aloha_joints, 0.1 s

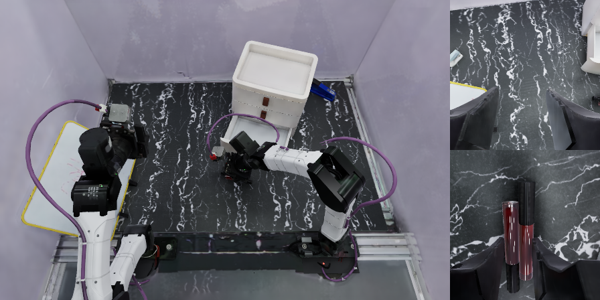R joints 46 106 64 -21 -16 -27, 258 -3 19, 12 49 -86, 97 -24 0, 30. L joints 1 42 63 -39 9 3, 251 286 323, 94 -14 -31, -14 -99 0, 54. Camera -178 32 975, 50 0 -87, -1 -100 -1
[0.024, 0.740, 1.097, -0.681, 0.156, 0.050, 0.59, 0.797, 1.844, 1.110, -0.364, -0.275, -0.463, 0.32]

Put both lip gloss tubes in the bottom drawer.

[0.024, 0.740, 1.097, -0.681, 0.156, 0.050, 0.59, 0.791, 1.805, 1.169, -0.461, -0.277, -0.469, 0.00]
